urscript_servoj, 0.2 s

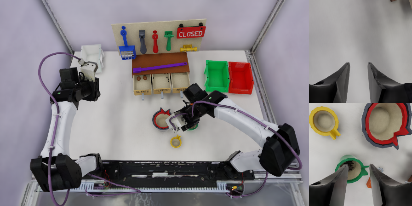R joints 39 78 60 -52 -23 -80, 202 -91 125, -3 50 -87, 84 49 25, 36. L joints 7 67 61 -41 15 16, 311 308 201, 68 -18 -71, -25 -97 0, 28. Camera -166 14 957, 49 3 -87, 1 -100 -3
servoj([0.6743, 1.3686, 1.0455, -0.9145, -0.4074, -1.4007]) # right
rq_move(145) # right
servoj([0.1191, 1.1671, 1.0718, -0.7111, 0.2583, 0.2708]) # left
rq_move(171) # left

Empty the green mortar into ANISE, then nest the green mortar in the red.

servoj([0.5382, 1.2672, 0.9186, -0.9115, -0.5587, -1.4158]) # right
rq_move(144) # right
rq_move(170) # left
